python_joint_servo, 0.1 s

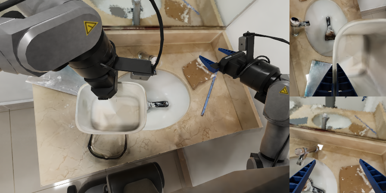R joints -2 -28 -24 -125 133 -71 75, 438 -318 217, 78 21 -59, 26 -97 1, 101. L joints -78 65 -63 -106 -72 -71 -43, 341 82 242, -10 -41 -90, -98 22 1, 4. Camera 178 177 718, 24 -34 -91, -22 -93 29
right.servo_j([-0.028, -0.488, -0.415, -2.190, 2.323, -1.243, 1.317])
right.gripper.move(0.101)
left.servo_j([-1.361, 1.131, -1.098, -1.847, -1.257, -1.239, -0.755])
left.gripper.move(0.004)

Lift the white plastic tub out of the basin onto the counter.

left.servo_j([-1.241, 1.299, -1.045, -1.949, -1.228, -1.109, -0.694])
left.gripper.move(0.000)
